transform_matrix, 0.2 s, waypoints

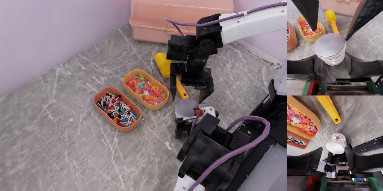R 225 -72 95, 4 5 -100, -74 -67 -6, 85. L 187 -53 27, 84 -52 -16, -52 -85 3, 85. Camera -4 345 742, 42 -40 -81, -68 -73 0
right matrix: 0.673 -0.738 0.043 0.225 -0.739 -0.672 0.046 -0.072 -0.005 -0.063 -0.998 0.095; gripper: 0.085
left matrix: 0.149 -0.524 0.838 0.187 -0.060 -0.851 -0.522 -0.053 0.987 0.027 -0.158 0.027; gripper: 0.085

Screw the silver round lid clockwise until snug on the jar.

right matrix: 0.920 -0.392 0.012 0.225 -0.392 -0.920 0.014 -0.070 0.006 -0.017 -1.000 0.089
left matrix: 0.155 -0.511 0.845 0.187 -0.101 -0.859 -0.501 -0.043 0.983 -0.007 -0.185 0.020
